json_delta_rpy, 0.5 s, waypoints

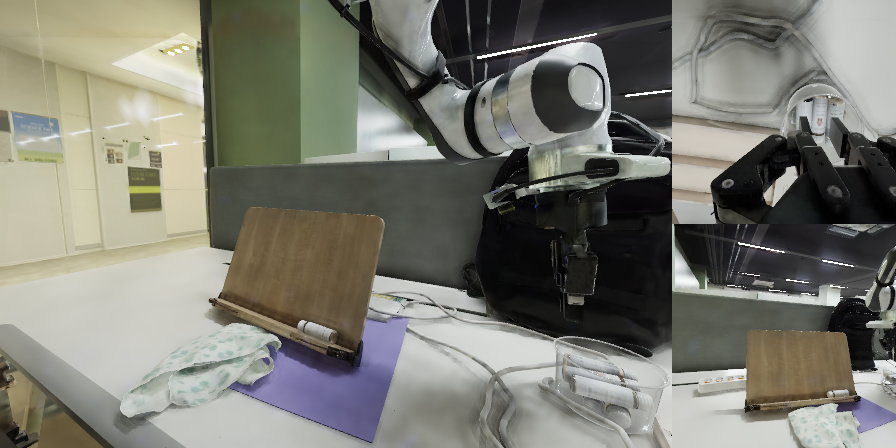R 559 -459 141, -6 -10 -99, 100 -7 -5, 26. Camera 84 -326 303, 89 45 -13, 45 -89 2

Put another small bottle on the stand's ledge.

{"arm": {"position": {"x": 34.1, "y": -56.1, "z": -12.3}, "rotation": {"roll": -0.6, "pitch": 3.0, "yaw": 2.4}}}
